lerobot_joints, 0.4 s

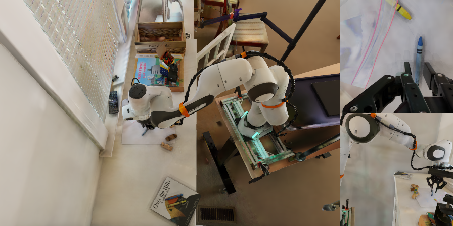R joints -1 18 -7 -95 2 113 -47, 645 -85 31, 0 0 -100, -62 79 0, 24. Camera 657 392 1080, -13 -44 -89, -96 29 0
{"j1.pos": -1.5, "j2.pos": 17.7, "j3.pos": -6.9, "j4.pos": -94.8, "j5.pos": 2.4, "j6.pos": 113.5, "j7.pos": -47.5, "grip.pos": 28}

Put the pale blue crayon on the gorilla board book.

{"j1.pos": -1.2, "j2.pos": 17.6, "j3.pos": -6.8, "j4.pos": -97.3, "j5.pos": 2.3, "j6.pos": 115.8, "j7.pos": -47.3, "grip.pos": 27}
